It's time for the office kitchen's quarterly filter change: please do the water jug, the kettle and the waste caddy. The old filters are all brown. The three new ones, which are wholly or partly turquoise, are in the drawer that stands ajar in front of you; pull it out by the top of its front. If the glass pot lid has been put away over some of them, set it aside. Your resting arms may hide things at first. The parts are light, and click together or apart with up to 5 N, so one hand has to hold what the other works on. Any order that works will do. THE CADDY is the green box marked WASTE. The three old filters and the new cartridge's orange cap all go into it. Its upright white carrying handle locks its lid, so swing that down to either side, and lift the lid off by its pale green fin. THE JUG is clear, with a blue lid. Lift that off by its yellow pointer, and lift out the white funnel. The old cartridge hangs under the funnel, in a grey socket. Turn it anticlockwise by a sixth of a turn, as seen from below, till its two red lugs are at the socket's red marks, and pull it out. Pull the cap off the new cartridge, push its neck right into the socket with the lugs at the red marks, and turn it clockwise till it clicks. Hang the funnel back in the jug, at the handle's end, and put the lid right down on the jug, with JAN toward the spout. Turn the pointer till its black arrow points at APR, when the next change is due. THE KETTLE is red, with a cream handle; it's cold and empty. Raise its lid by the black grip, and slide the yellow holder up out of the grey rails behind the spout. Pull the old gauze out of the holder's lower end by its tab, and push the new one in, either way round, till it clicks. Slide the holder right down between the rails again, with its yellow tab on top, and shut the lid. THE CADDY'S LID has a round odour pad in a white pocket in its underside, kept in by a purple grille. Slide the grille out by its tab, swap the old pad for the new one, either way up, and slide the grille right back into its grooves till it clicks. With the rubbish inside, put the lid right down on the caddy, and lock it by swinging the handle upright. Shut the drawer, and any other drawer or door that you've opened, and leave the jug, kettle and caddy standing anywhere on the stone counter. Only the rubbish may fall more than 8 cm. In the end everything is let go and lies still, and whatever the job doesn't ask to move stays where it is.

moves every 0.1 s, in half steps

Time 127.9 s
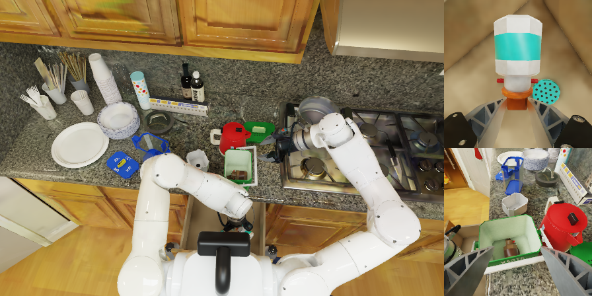C557 R540723393427566519526500597058e615679303 L520807346509600504432509427023e456678345

R535478509503510510500e515522482 L490426511507492486490
R524486511501510509500 L488424510507490486490
R517488511502508507500 L489426513507490486490
R509494510502506505500 L489426513508492484490
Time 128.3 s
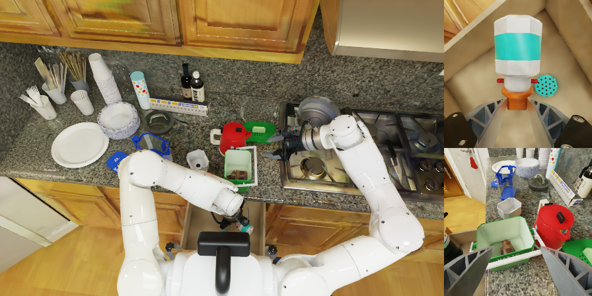C557 R545721395425562524531501595058e617682300 L518793348518598509438519424023e443670341

R503500510500506504500 L488424515510490484490
R498504506 L487426512507490486490
R494508504 L489426513507492486490
R490508505 L486424516508490484490e438464454
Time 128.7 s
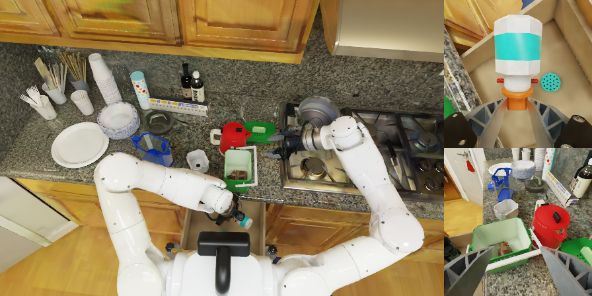C557 R544721396425560526534502594058e617682300 L516778350528595516446529421023e429664334

R488508504 L486426516508490484490e439466450
R488508504 L482428521507490486490
R488508504 L484428522507490486490
R487508501 L484428522506490485490
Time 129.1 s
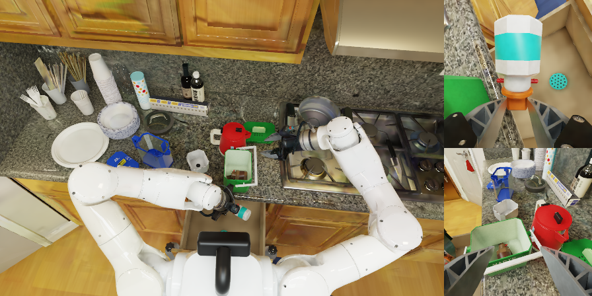C557 R542723397425560526534502594058e617682301 L512764353536591522454538419023e417660325

R491506501 L482430525504492484490
R496502500 L479430533504490484490
L478434537505490487490
L477440540503492486490
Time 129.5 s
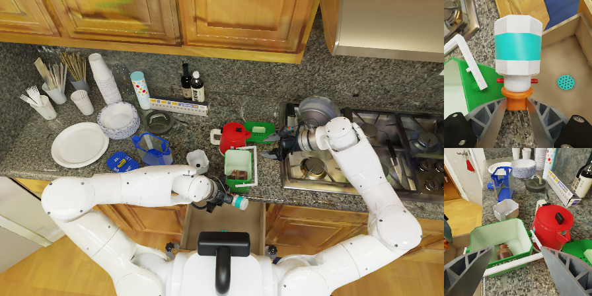C557 R542723397425560525533502594058e617682301 L509752358544586525463543418023e406661315

L473444550499492485490
L472450554499490487490
L475458561499490487490
L478464565497492486490
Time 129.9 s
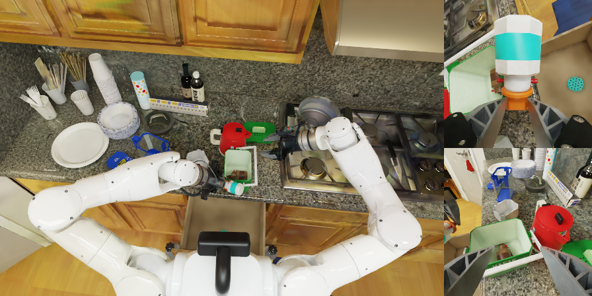C557 R542723397424560526533502594058e617682301 L504742368551582526471545415023e400664310

L482478549497492490490
L487486548496492492490
L490488556495494490490
L500492564499490487490
